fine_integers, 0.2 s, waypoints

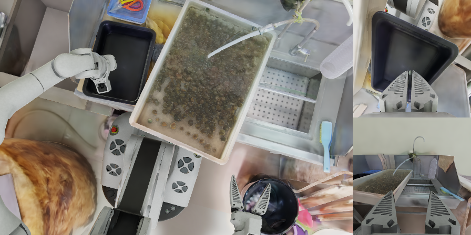R 335 -410 254, 92 3 -38, 2 -100 -2, 119. L 635 218 151, 24 3 -97, -43 90 -8, 11. Camera 374 -127 1400, 10 3 -99, 25 -97 0
33482,-41010,25392,-25886,-70,-17269,11916,63508,21776,15094,-6474,28261,-401,1093

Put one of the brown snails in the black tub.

33488,-41005,25395,-25886,-70,-17275,11893,64788,23194,11258,-4602,28470,-505,872
